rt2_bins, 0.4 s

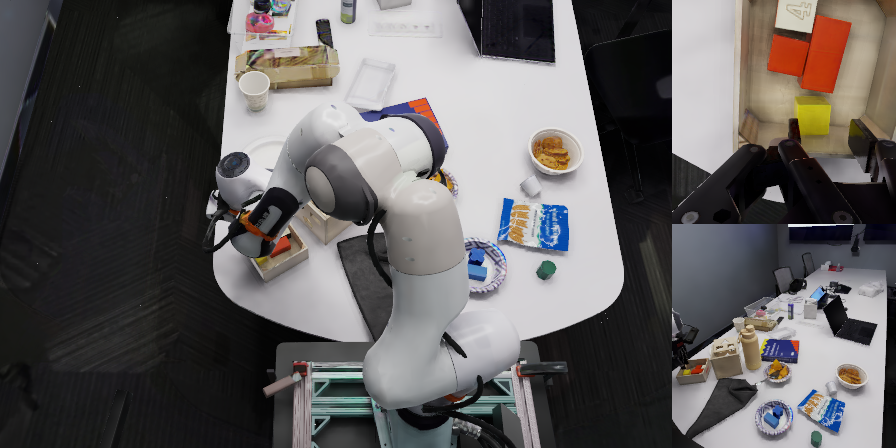R 384 356 79, -4 -5 -100, -79 -61 6, 41. Camera -234 173 1378, 46 -1 -89, 0 -100 1

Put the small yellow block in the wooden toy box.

0 130 127 106 135 121 128 136
